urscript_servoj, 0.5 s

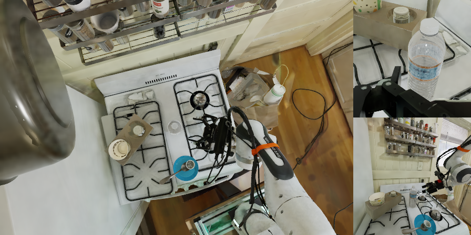R joints 2 -5 -10 -151 100 128 36, 508 92 194, 56 72 -42, 79 -61 1, 87. Camera 474 177 1232, 10 -5 -99, -42 -91 0
servoj([0.0392, -0.0898, -0.1684, -2.6441, 1.7455, 2.2385, 0.6334])
rq_move(0)

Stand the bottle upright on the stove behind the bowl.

servoj([0.0274, -0.1161, -0.1588, -2.6557, 1.7229, 2.2436, 0.6641])
